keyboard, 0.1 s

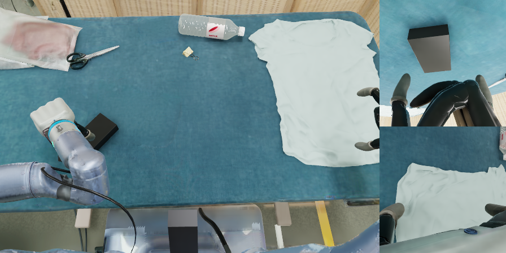R 391 540 307, -39 80 46, 2 -49 87, 100, tips -6 72 141, -10 160 142, -27 84 109, -35 83 78, -49 86 64. L -286 646 349, 35 81 47, -74 -7 67, 98, tips 30 66 140, 39 152 145, 49 71 98, 49 79 70, 60 81 55. Camera 734, 1 88 47, 100 -1 0

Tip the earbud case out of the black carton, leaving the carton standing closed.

L> d5 f4 w1 k1 q1
